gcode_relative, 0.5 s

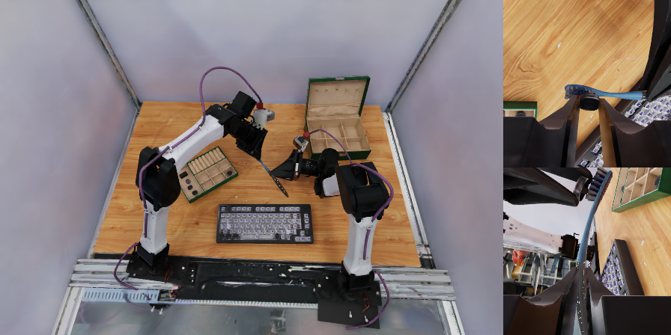R 333 -41 122, 5 100 2, 26 1 -96, 9. L 384 21 147, 21 -52 -83, -61 -73 31, 19. Camera -146 -47 954, 50 9 -86, 13 -99 -3

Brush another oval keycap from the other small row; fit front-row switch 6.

T1 G91 G1 X-1.2 Y-0.2 Z-1.0 A-0.1 B0.5 C0.3 S0.0
T2 G91 G1 X-1.0 Y-1.3 Z0.7 A-0.5 B1.7 C3.0 S0.0
